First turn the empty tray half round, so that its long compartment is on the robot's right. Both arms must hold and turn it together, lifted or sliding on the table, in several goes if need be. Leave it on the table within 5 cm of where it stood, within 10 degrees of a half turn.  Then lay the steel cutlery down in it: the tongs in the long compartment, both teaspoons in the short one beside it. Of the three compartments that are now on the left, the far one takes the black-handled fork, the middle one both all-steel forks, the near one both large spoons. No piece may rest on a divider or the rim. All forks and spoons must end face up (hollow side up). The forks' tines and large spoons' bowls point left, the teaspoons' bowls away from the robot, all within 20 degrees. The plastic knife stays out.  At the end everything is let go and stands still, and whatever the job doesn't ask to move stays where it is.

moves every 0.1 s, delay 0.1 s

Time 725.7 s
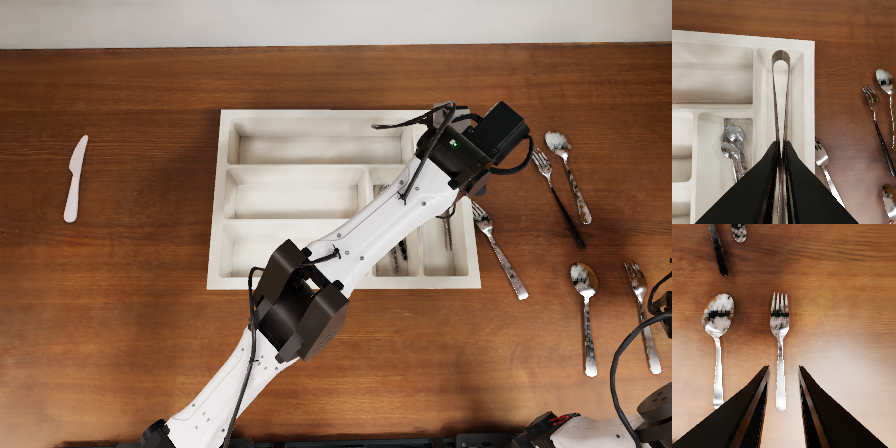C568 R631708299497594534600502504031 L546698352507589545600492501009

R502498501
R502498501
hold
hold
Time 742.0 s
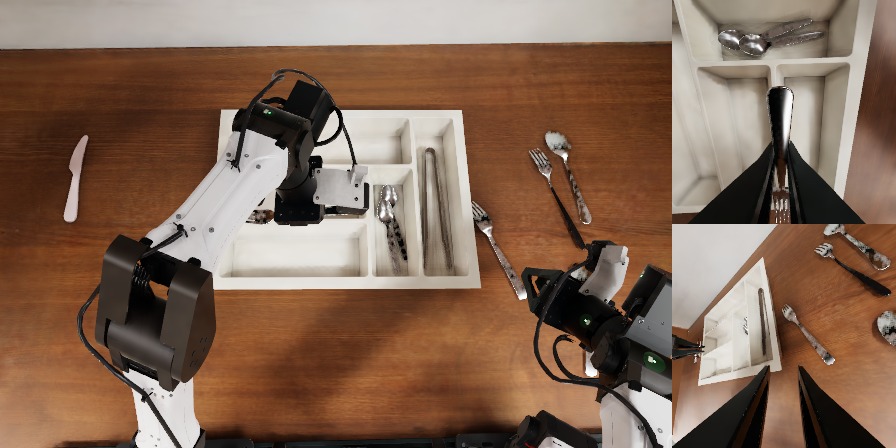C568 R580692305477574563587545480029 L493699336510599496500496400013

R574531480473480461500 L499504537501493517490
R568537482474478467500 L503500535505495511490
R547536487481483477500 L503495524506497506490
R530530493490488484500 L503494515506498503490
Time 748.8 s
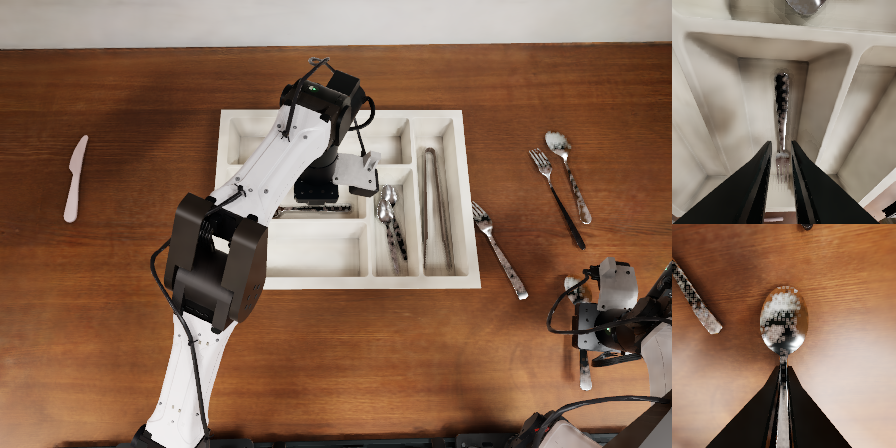C568 R601710296498595530599505490008 L493705346493600497506497400021

R458432538538512513492 L509445494518504478505
R434451535538511530492 L509464480517508474507
R421467528533508543492 L506484471513511474505
R415476525524502552492 L507498466513515473509
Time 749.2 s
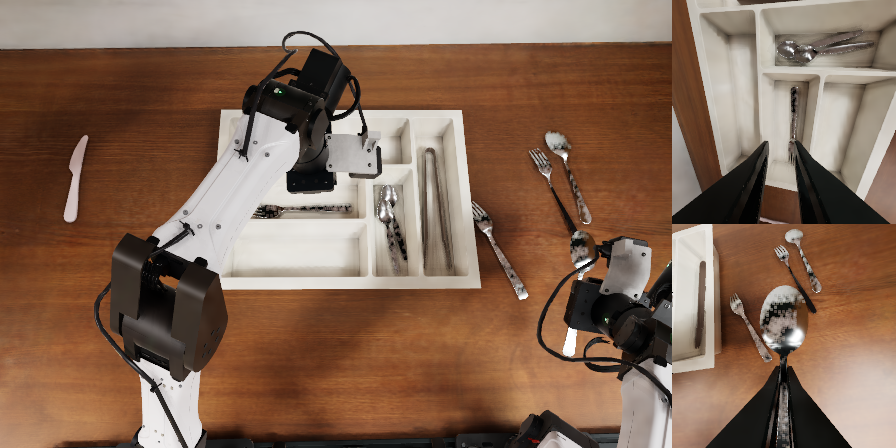C568 R587695307491576565596523487008 L496688346520595525504524403030

R413476522518497557492 L509503463515518472507
R414476519509491559492 L512501459519522471510
R416477514501487559492 L513498457523525471507
R422480510493482555492 L514500455525528474510
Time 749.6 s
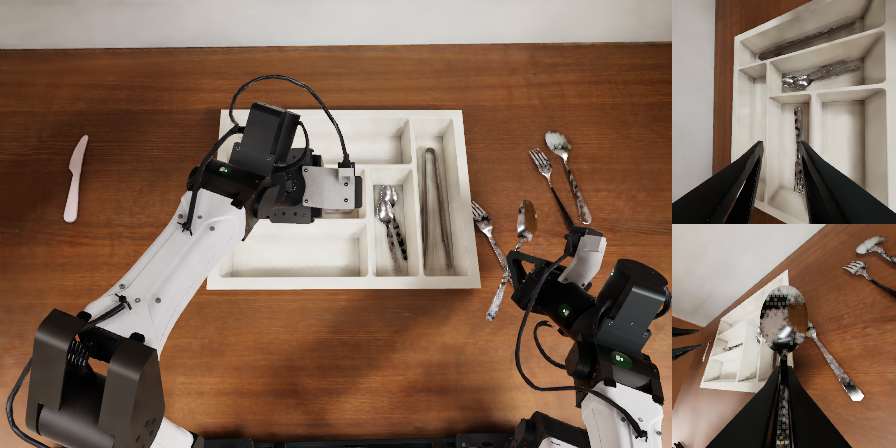C568 R562689318453545576573568505008 L499685339552573544501551414042

R427484505487478550492 L514504453526530477507
R434484503484476542492 L514507453527531480510
R439484501482474537492 L513508453527531483507
R442481503482472531492 L513508453528530486509
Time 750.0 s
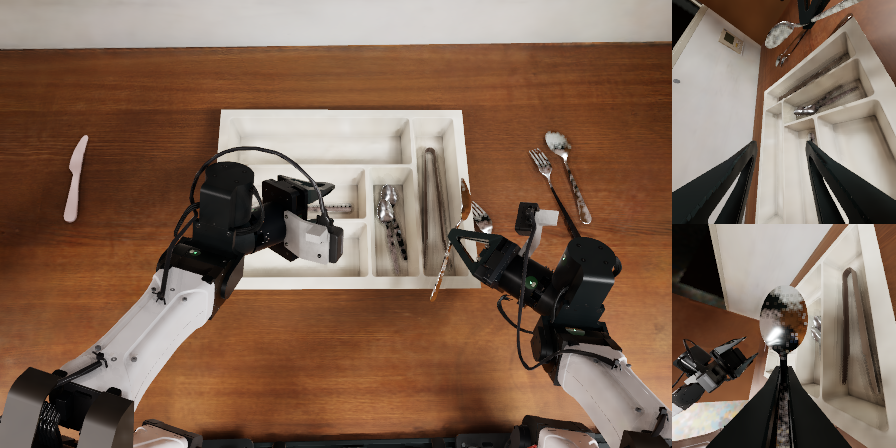C568 R541687322422522559535593511008 L502682330579538549498581442055

R443475507482469528492 L512507453529530488506
R440467510485467524492 L512510454529529492509
R438465509486465520492 L511515455528528495507
R445472501489473513492 L519512464522523497505
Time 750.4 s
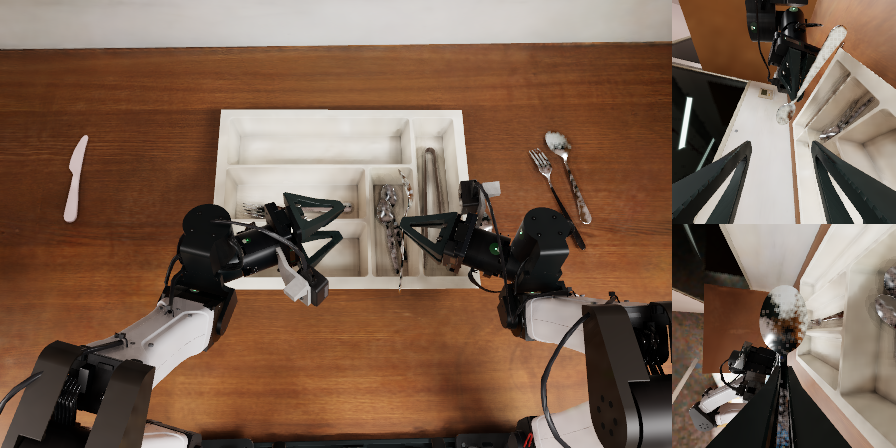C568 R522683326405506529507600503008 L506676321593506535500599485067

R455479495493482508492 L527510473515517499500
R465484492498491504492 L520511481506511501500
R469487497502496503492 L513510487502507501500
R480487503504499502492 L504509493500503501500
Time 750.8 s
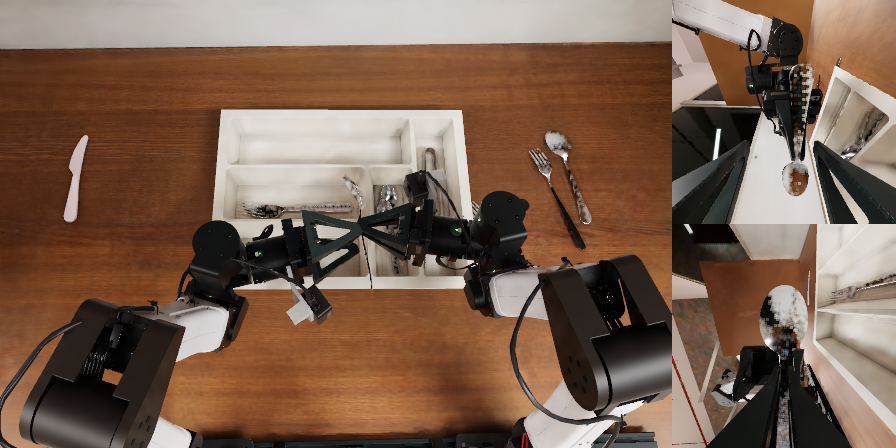C568 R508681321401502513502600495008 L511676316597500524500600499068

R490487509505501502492 L504509494499503501500
R496486511506502502492 L504509494498503501500
R496485510506501502492 L504509494498503501500
R496485510506501502492 L503507495
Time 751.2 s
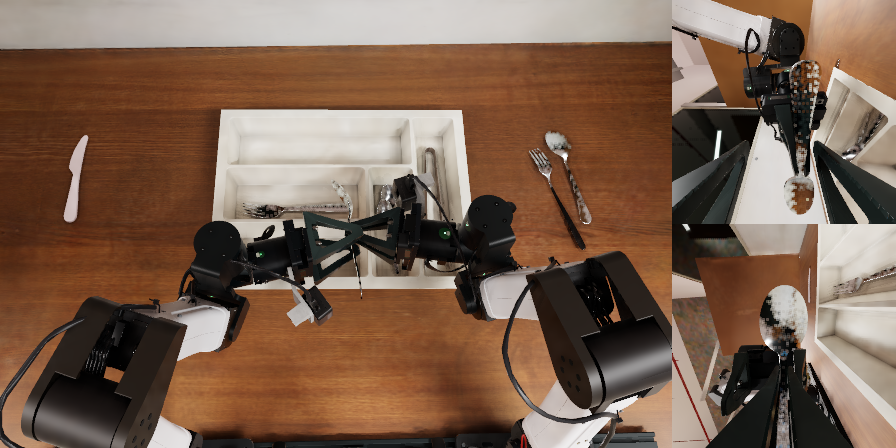C568 R507682321401502513501600494008 L512677315597500523500600499068

R496485509506501502492 L501505496
R497488507505501501492 L500503497
R498492504 L500503498
R499494502 L500503498
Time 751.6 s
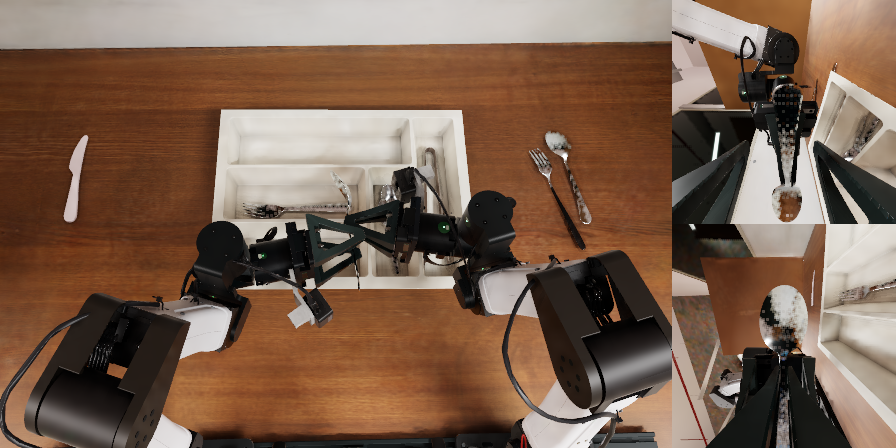C568 R506679323401501514500600497008 L512678315598501521500600499068

R499495500 L500503498
R500496499 L499502499
R500496499 L499502499
R500496500 L499502499
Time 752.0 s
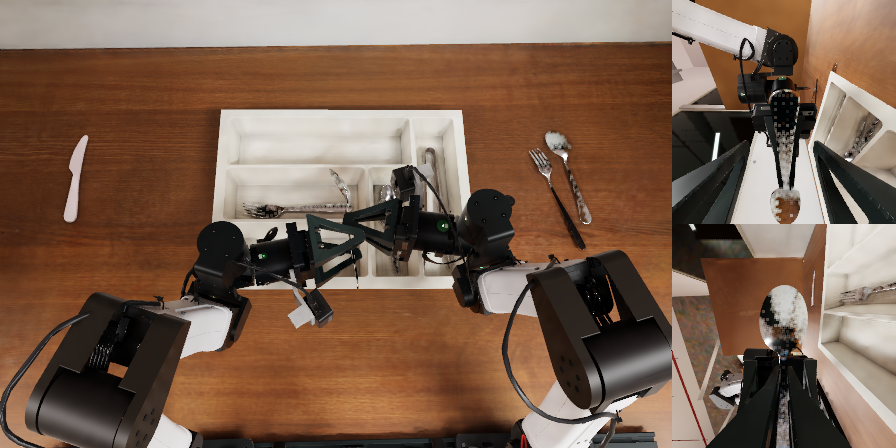C568 R506679324401501514500600497008 L512678315598501521500600499068

R500496500
R500496500
R500497500
hold
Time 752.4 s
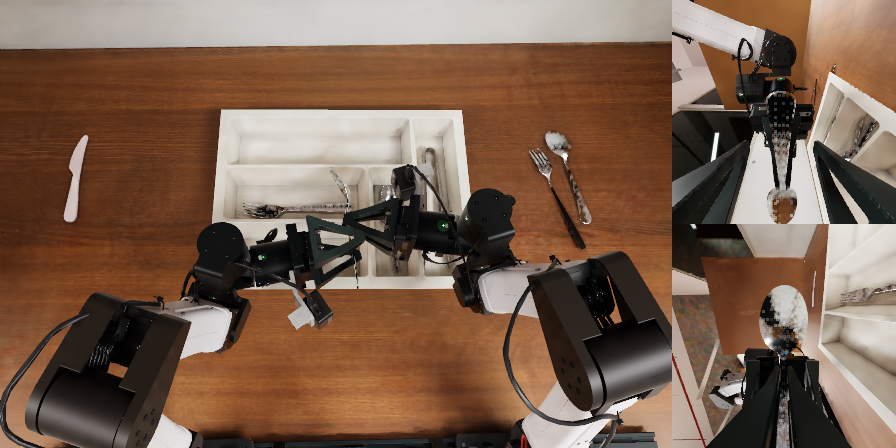C568 R506678324401500514500600499008 L512678314598501521500600498068

hold
hold
hold
L500500500500499500460
L500500500500499500460
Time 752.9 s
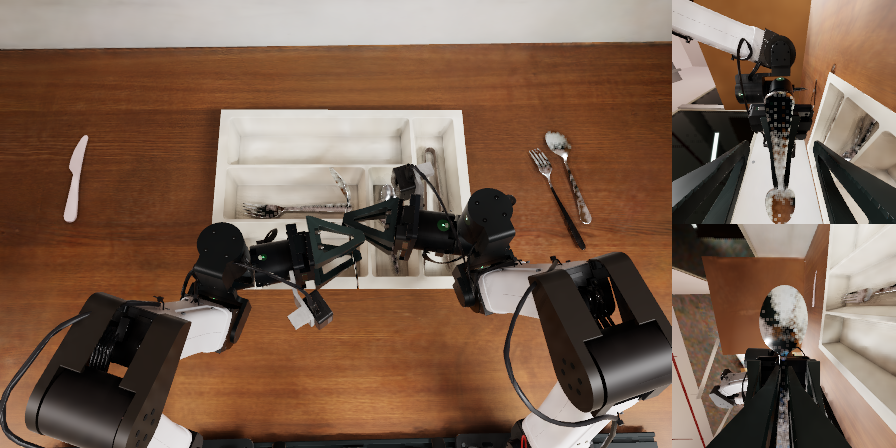C568 R506678324401500514500600499008 L512678314598501521499600498048

L500499501500499500460
L500499501501499500470
L500499501501499500483
L500500501500500500487
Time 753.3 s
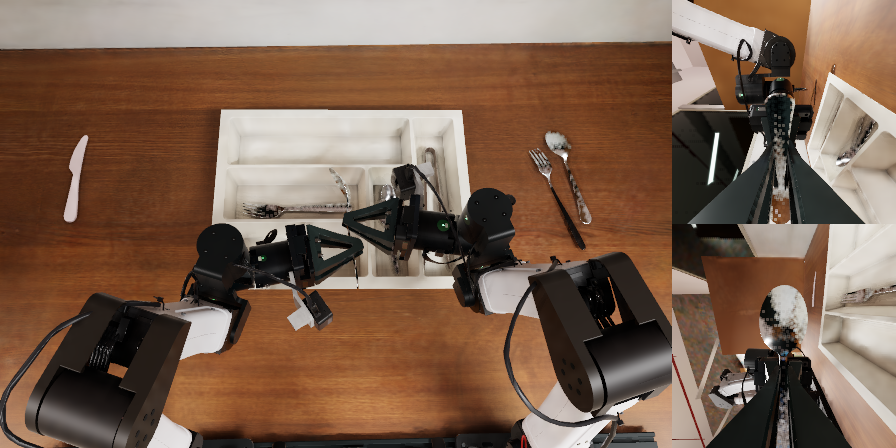C568 R506679324401501514501600499008 L512678314598501521500600498013

L500500501500500500488
L500500501500500500488
R500499500500500501522
R500499500500500500522
R500501500499500500515
R500503499
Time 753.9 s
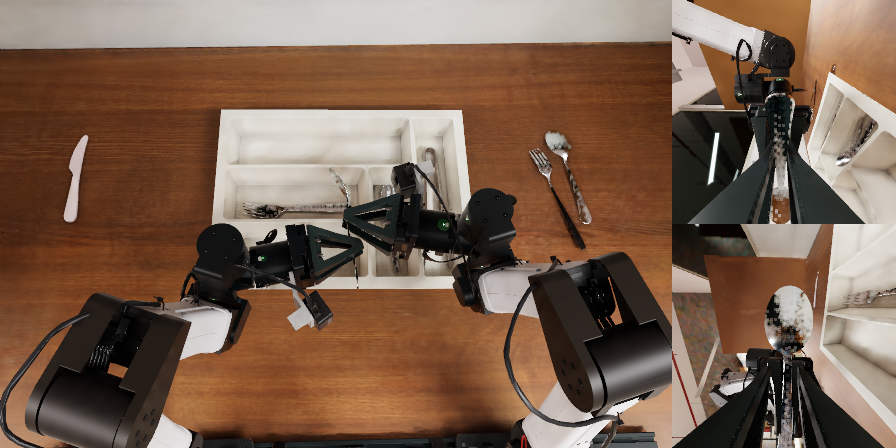C568 R506678324401500514500600500029 L512678314598501521500600498013

R500502499
R500502499
R516500502 L487496498494497500490
R532498506500500500500 L473492495488494501490
R554500514506509496500 L473491496479489503490
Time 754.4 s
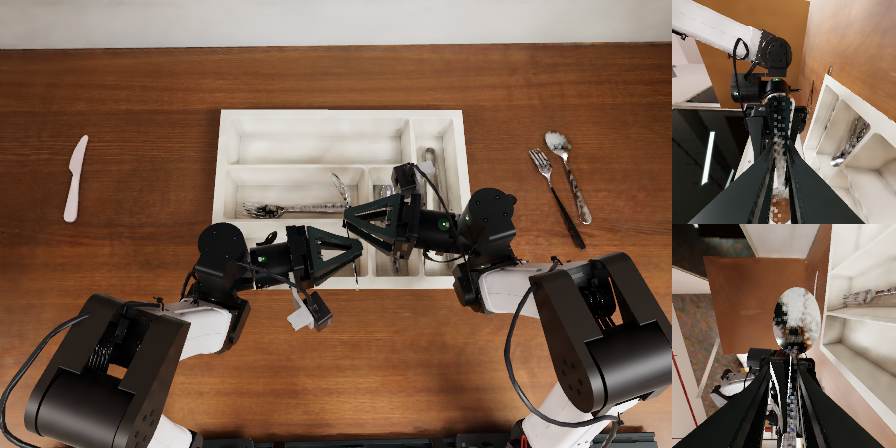C568 R509678325401500515500600499029 L510680314597505523497599489013

R569501519512517492500 L480494499472486504490
R574506520518523484500 L488499503468483506490
R574514520522526477500 L489501510467480509490
R574519523524525468500 L489497517469477513490
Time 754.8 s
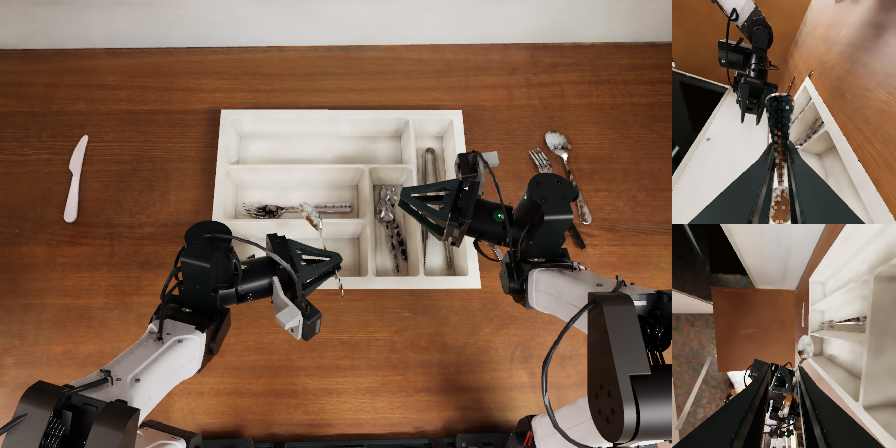C568 R532678333408511538512599502029 L503687310591530530491583445013

R576524528522525461500 L491493520470477515490
R579522534521519454500 L491495520471476520490
R582516540520515448500 L490498520470475523490
R585516540515507445500 L489502521472475528490
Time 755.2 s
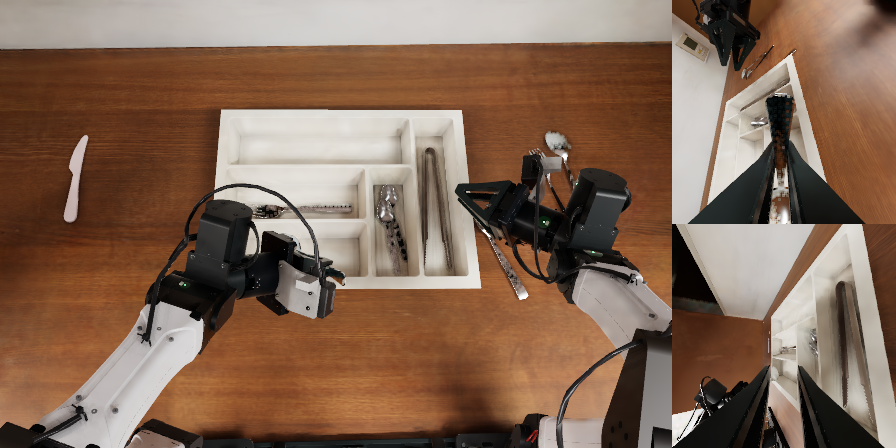C568 R556687341430540560549587500029 L500691311572565526488548413013

R586521538508502443500 L488507521473475532490
R587529536499495444500 L487507521476477536490
R588536533492490445500 L487506521479478539490
R586535530487484449500 L488507524485481540490
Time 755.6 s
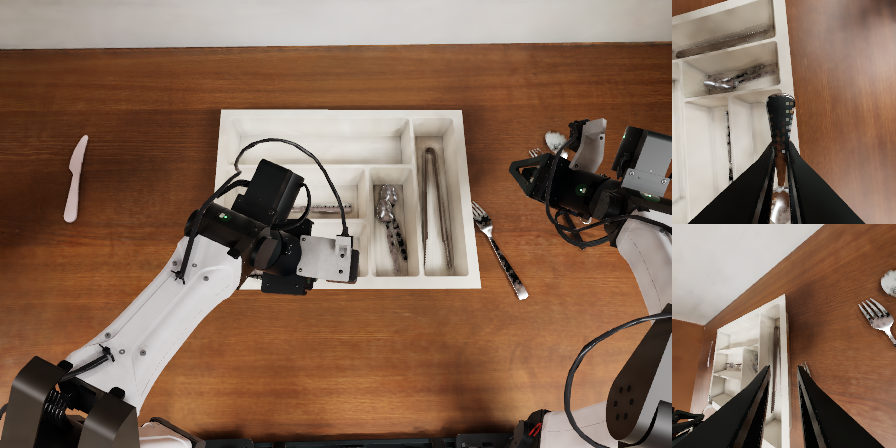C568 R580691352459571558586551498029 L496696311533594504494506400013

R584533527484480453500 L490510527490484541490
R575537525484478461500 L496508531498488530490
R568542523485478467500 L502506534505491519490
R549540515490484477500 L502499525507493509490
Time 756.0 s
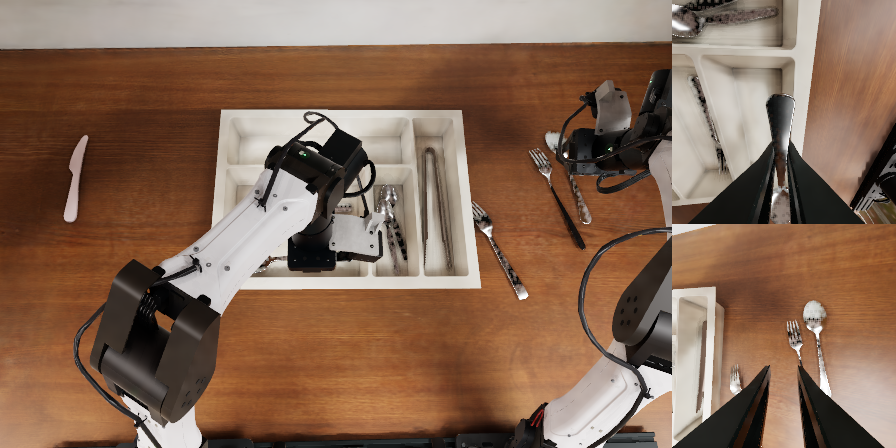C568 R602698362484591538599513511029 L495701318497600494504494400013

R533534508495489485500 L502495516506495504490
R519522501497494492500 L502494509504497501490
R513515501498497496500 L503494506503498500490
R510514499 L504495505
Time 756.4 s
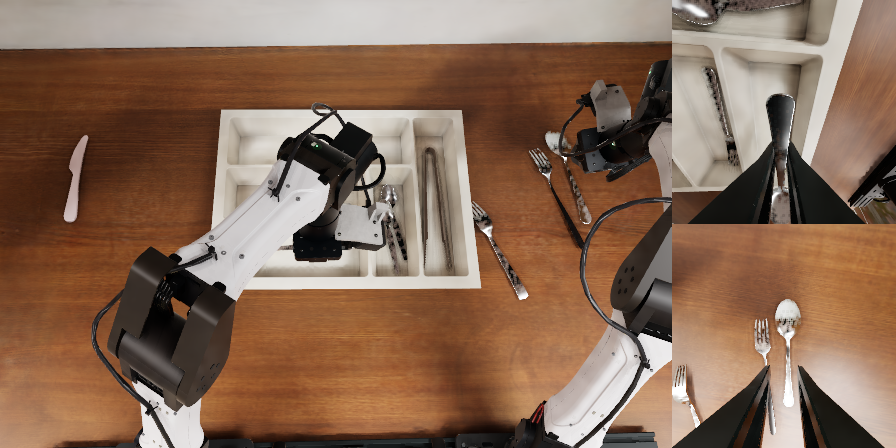C568 R608703364493594535598501519029 L495701321494600496507497400013

R509515499 L504495505
R508515499 L503496504
R507515499 L502498502
R506514498
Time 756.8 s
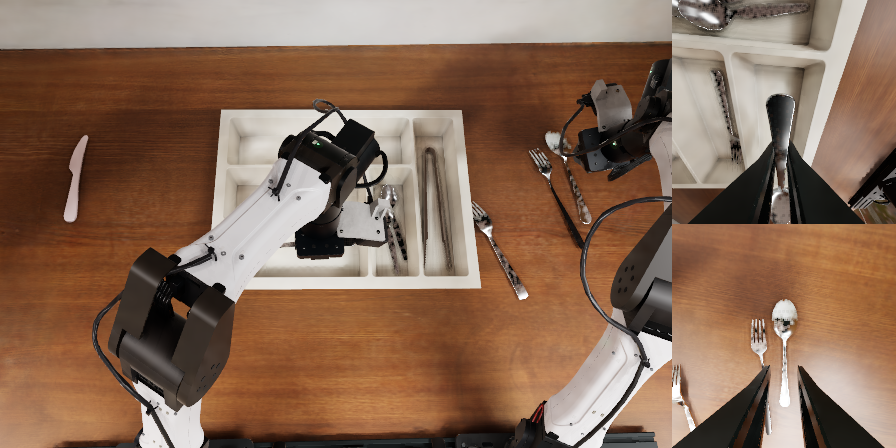C568 R609705364493594534598500520029 L495700322495600498508499400013

R504508499
R501503500
hold
hold
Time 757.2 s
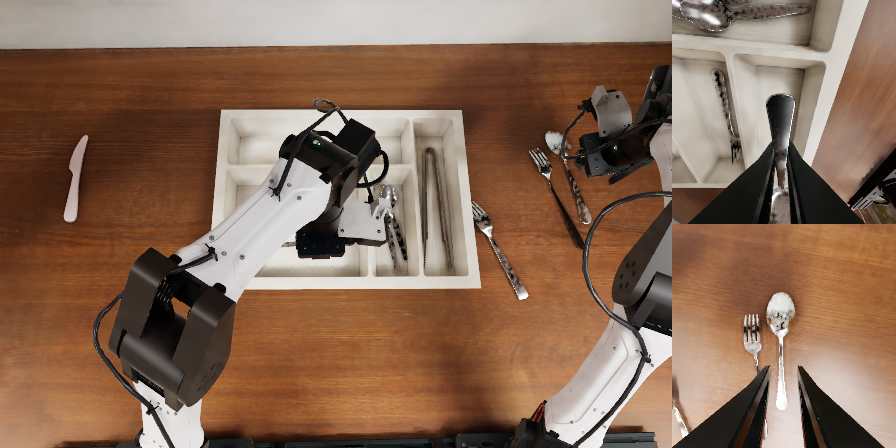C568 R610707364493594532598501520029 L496700322495600498508499400013

hold
R496511503 L498512499
R494522505 L496524498
R491530502498499501500 L493537495
R487537496495499502500 L489544490496501503490
R487537491494499503500 L490542491496501503490
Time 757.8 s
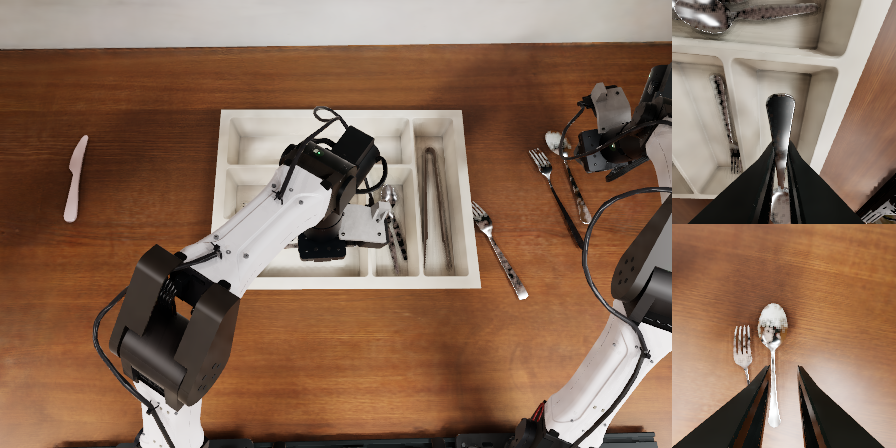C568 R612711368495593537598498520029 L496707323496600501508501400013

R488535490494499503500 L490539492496501503490
R488528490495499502500 L491530494497501502490
R488524491496499502500 L492524495497501501490
R488519490496499502500 L492516495
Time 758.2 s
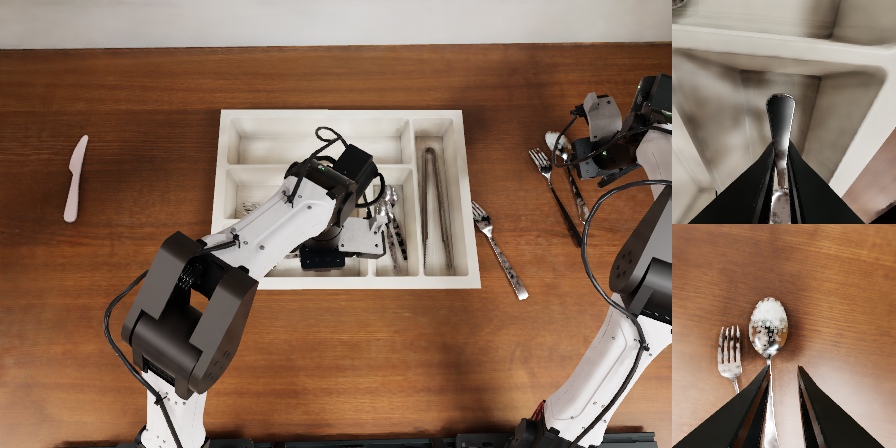C568 R612717368495593537598498519029 L496716322495600500508500400013

R487516489495499502500 L492511494
R487515489495499502500 L492508493
R487515489495499503500 L492508494
R487515489495499503500 L494506495
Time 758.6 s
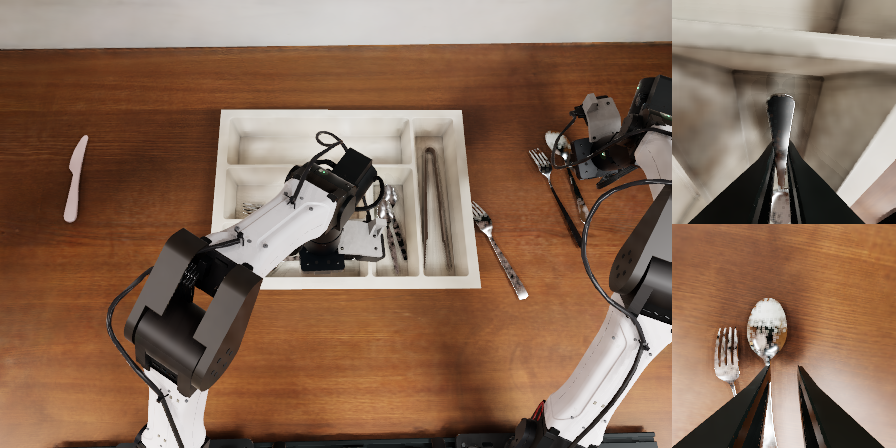C568 R612717369495593537598498519029 L496718321494600498507499400013

R487515489495499502500 L495503498
R487515489495499502500 L497501500
R488515489495499503500 L498500501
R488515489495499503500
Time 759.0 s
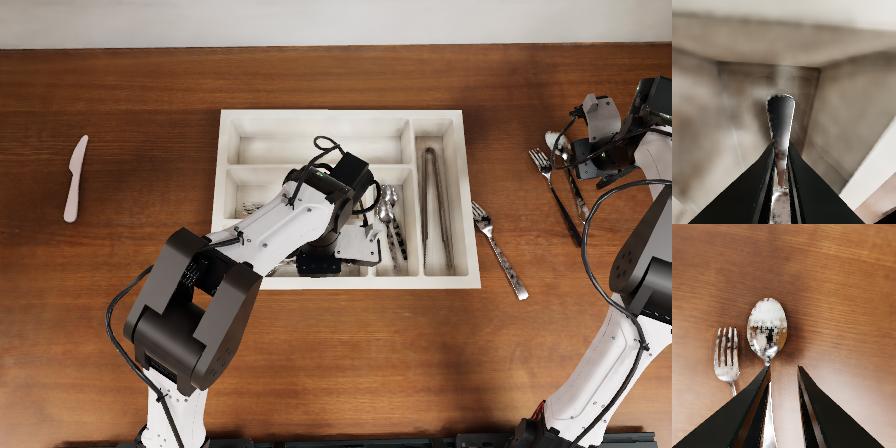C568 R612717369495593537598498519029 L494719321494600497506498400013

R488515489495499503500
R488515489494499503500
R488515489494500503500 L500499500501499500514
R488514489495500502500 L500499500501499500509
R488515489495499502500 L500499500500499500506
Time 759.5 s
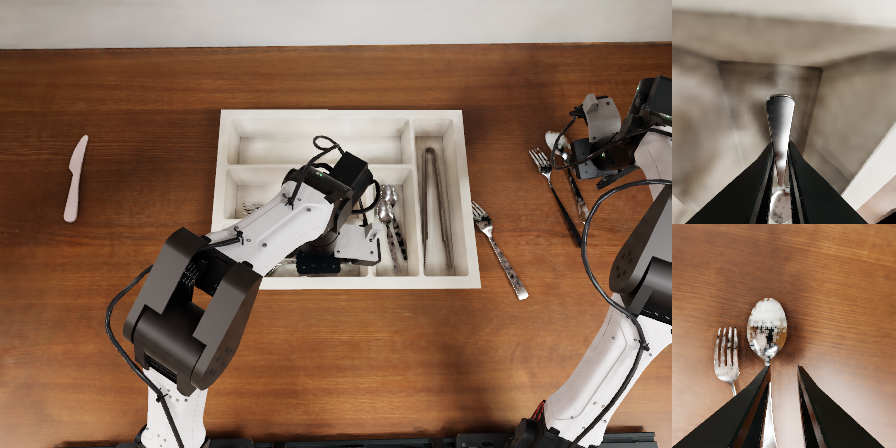C568 R612717369495593537598498519029 L494720321494600498506498400023

R488515489494499503500
R488515489494499503500
R488514489494499503500
R488514489495499503500
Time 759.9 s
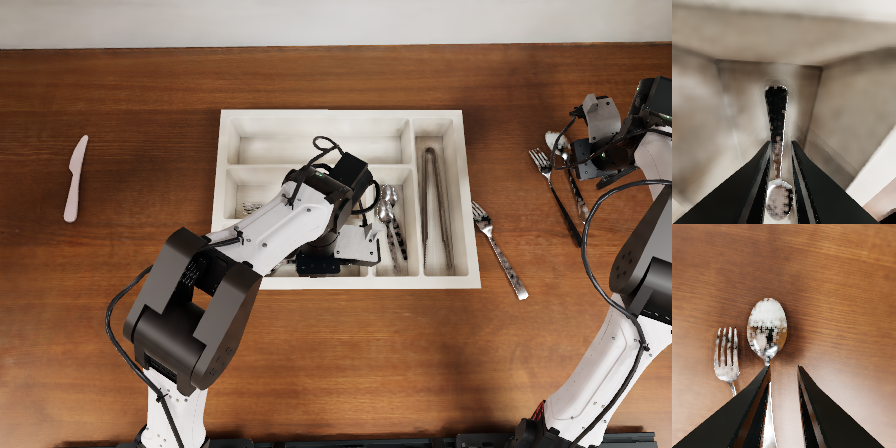C568 R612717369495593537598497519029 L494720321494600498506498400021

R488507489495499502500 L501478502
R488500488495499503500 L502458503502500499500
R488504489494500503500 L507433509507500493500
R489508491495500502500 L511413514513501487500
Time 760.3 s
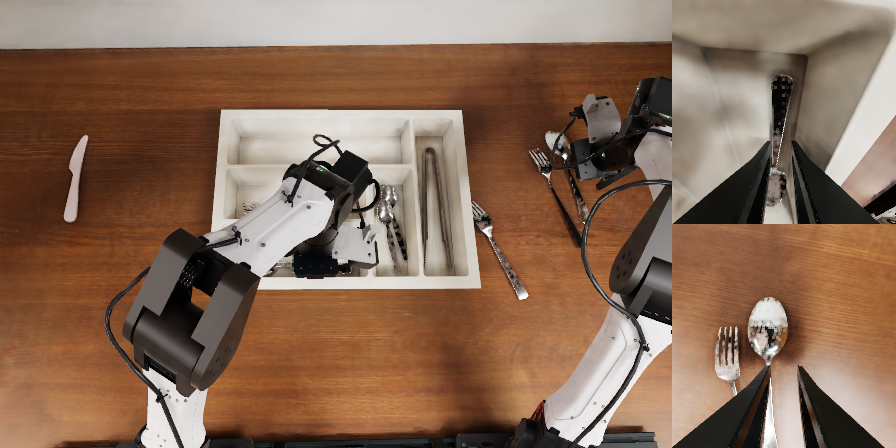C568 R612718368494593536598499520029 L493713319491599494506494400021

R491510494497500501500 L515422511520505473508
R491514494497500501500 L517441505525509462508
R491514492496500502500 L514466491523516460511
R491514492496500502500 L513483480520522462508
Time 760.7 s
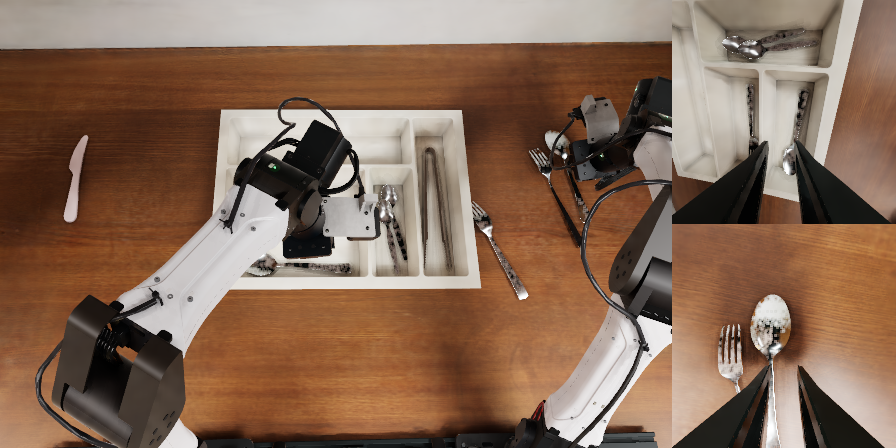C568 R611718368494593536598498520029 L496691324525594524507523403032

R491514491495500502500 L516490478522526466511
R491514491495500502500 L518490477525529468507
R491514491496500502500 L519488477529530471510
R491514491496500502500 L518489476531531473507
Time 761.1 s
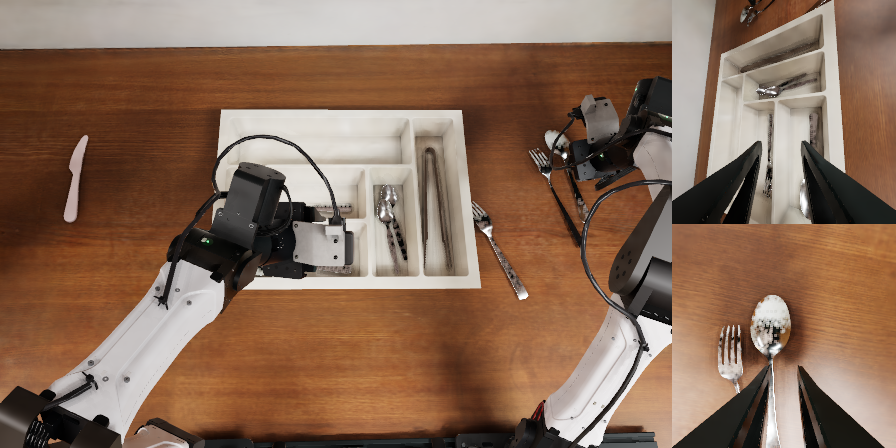C568 R611718368494593536598498520029 L499688323561567542501552415046

R491514491495500502500 L517491474532531478510
R491514491495500502500 L516492473533531481507
R491514491495500502500 L515492474534530485509
R491514491495500502500 L513497475533529488506
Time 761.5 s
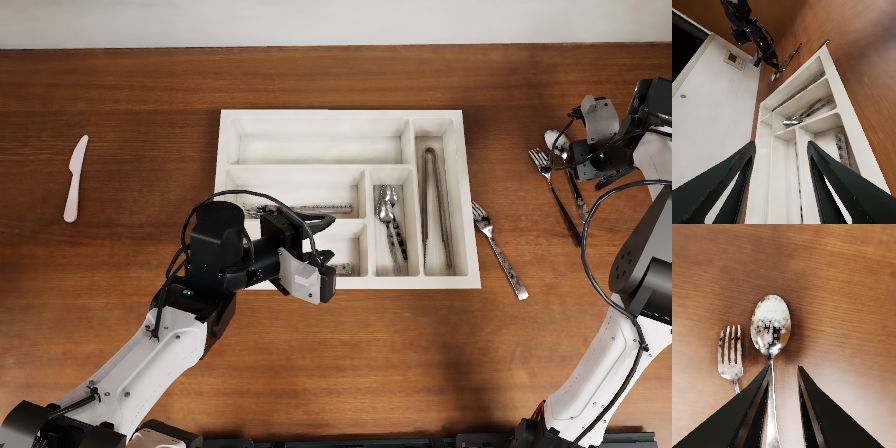C568 R611718368494593537598498520029 L503683320585529544499585447058

R491514491495500502500 L513501475533528492509
R491514491495500502500 L513499476535527494507
R491514491495500502500 L522495480530522496506
R491514491495500502500 L529494485523517498500
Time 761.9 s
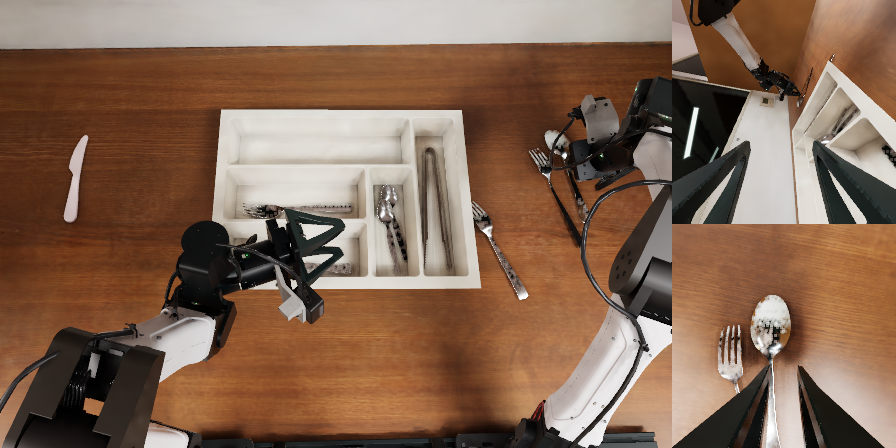C568 R611718368494593537598498520029 L506679317595504531500599487068

R491514491495500502500 L523496489513511500500
R491514491495500502500 L516496494508507500500
R491514491495500502500 L508495498506504500500
R491514491495500502500 L507496499504504500500
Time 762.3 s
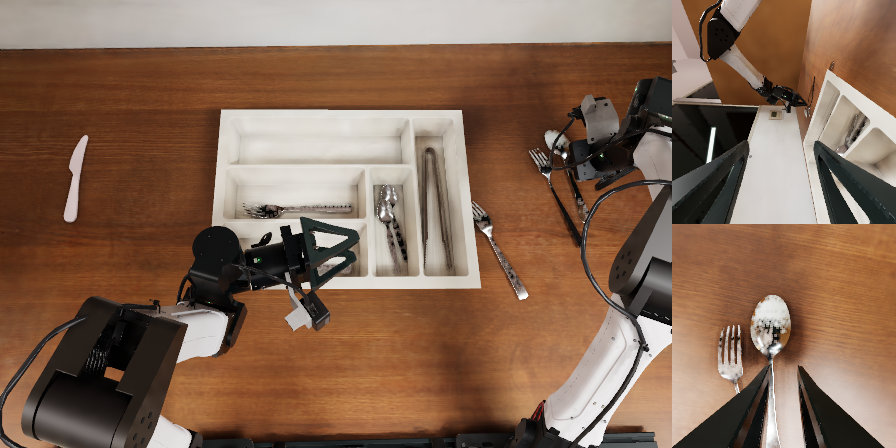C568 R611718368494593537598498520029 L510679315597502525499600495069

R491514491495500502500 L507496499503504500500
R491514491495500502500 L507496499503503500500
R491514491495500502500 L505498498502503500500
R491514491495500502500 L503500499
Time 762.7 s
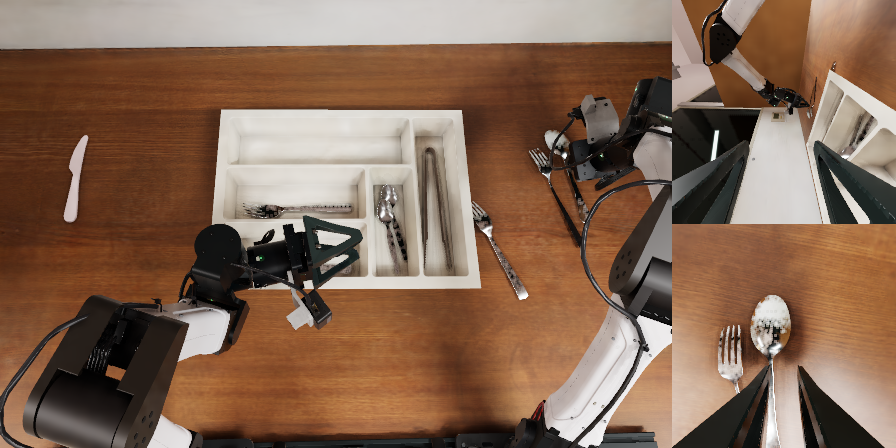C568 R611718368494593537598498520029 L512678314597501523499600498069

R491514491495500502500
R491514491495500502500
R491514491495500502500
R491514491495500502500
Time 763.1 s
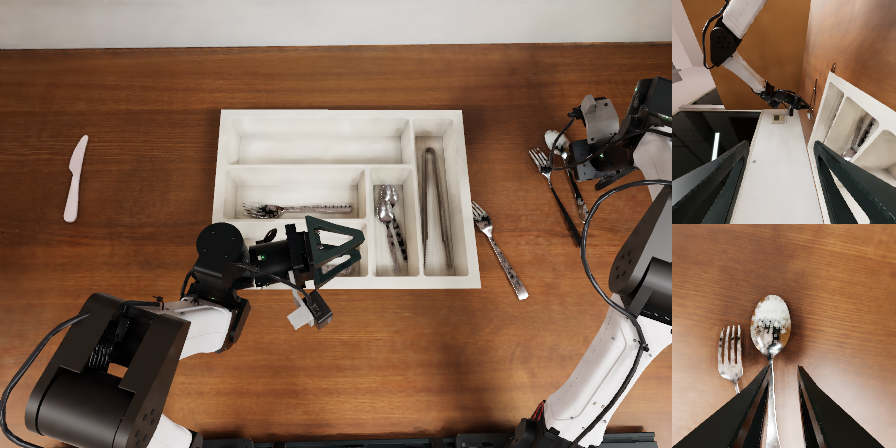C568 R611718368494593536598498520029 L512678314598501521499600499069

R490506491495499502500
R489499490496498502500
R489502491496498502500
R489507492496498501500
R491509495498498501500
R495510498
R497508498
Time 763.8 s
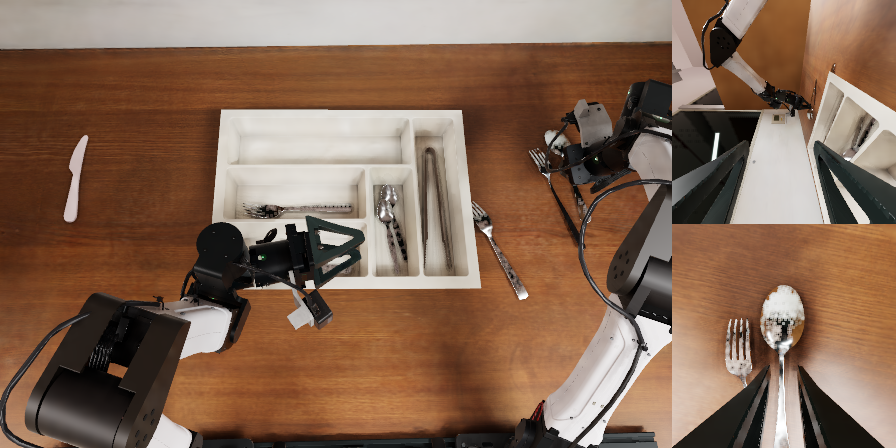C568 R609720366492594533598500521029 L512678314598501521499600499069

R497506498
R497504497
R497504497
R497504497
R497504497
R497504497
R497504497
R497504497499499500479
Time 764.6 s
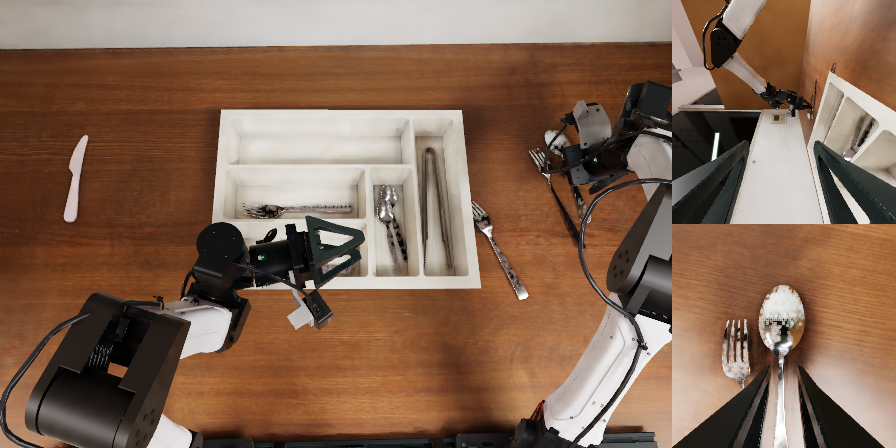C568 R609720366492594534598500521029 L512678314598501521499600499069

R497504497499499500479
R499504496498500500491
R501504496
R501504496
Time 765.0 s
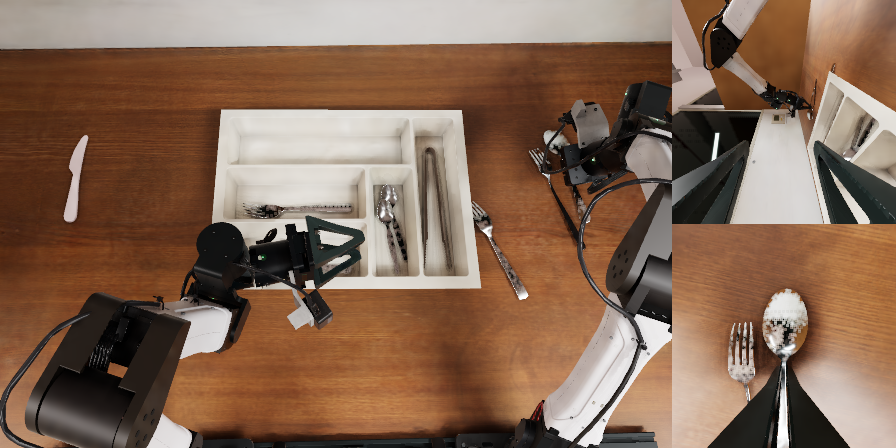C568 R608720367491593535597502522007 L512678314598501521499600499069

R501504496
R501503496498501499492
R501503496498501499492
R501503496498501499494
R502503496498501499494
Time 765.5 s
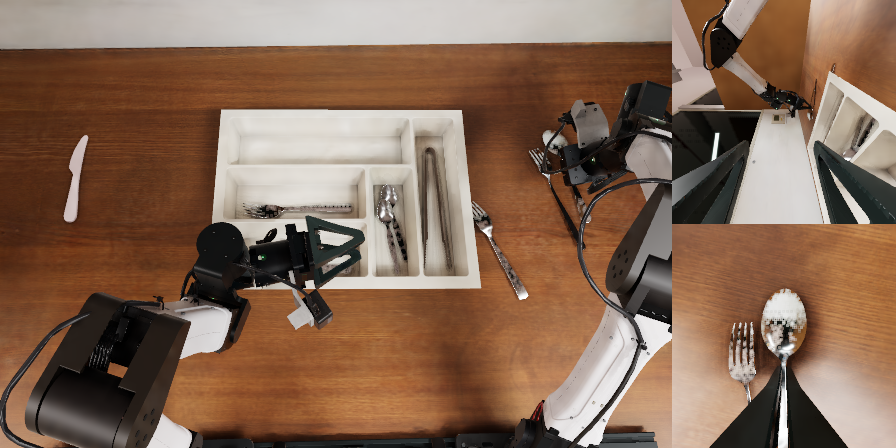C568 R608720367490593535597502522006 L512678314598501521499600499069

R502503496498501499494
R502481497499501499494
R502459498500501498494
R496430497505503501494
R492403503514506502494
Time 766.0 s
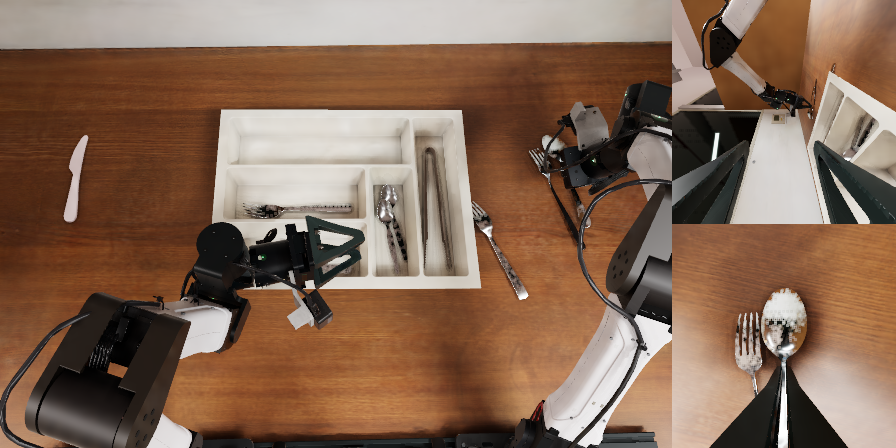C568 R606719361488596526597506522006 L512678314598501521499600499069

R475399505526511510495
R456406500533516520495
R432431485530517535495
R419452476525515547495
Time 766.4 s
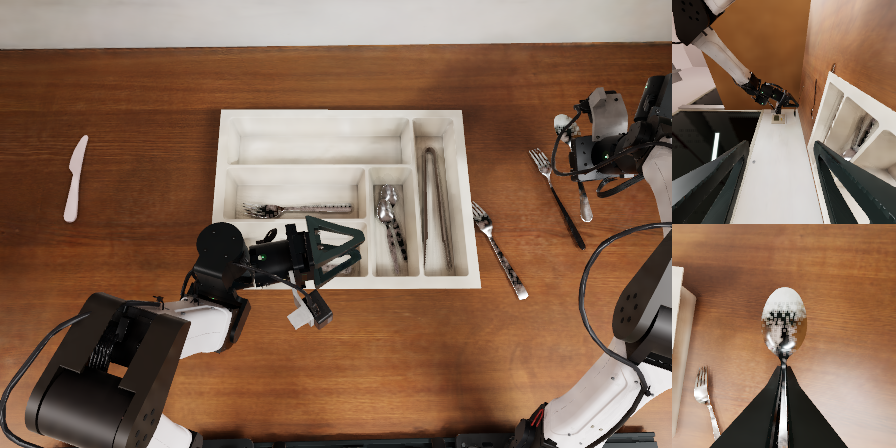C568 R597697359485584552599511511006 L512678314598501521499600499069

R412462471517510555495
R409460469512505560495
R408456469507498561495
R408454466501492562495
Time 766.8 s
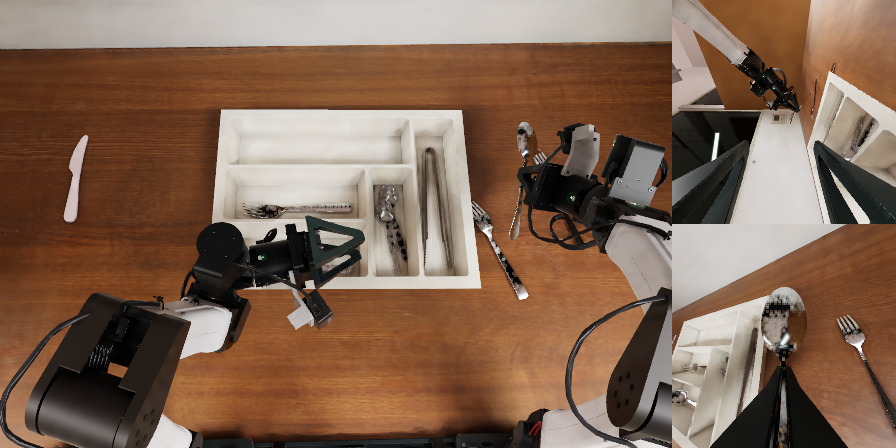C568 R571695350454558568583556508006 L512678314598501521499600499069

R409456462493484560495
R411457459487478558495
R413458456481472551495
R415464454474466546495
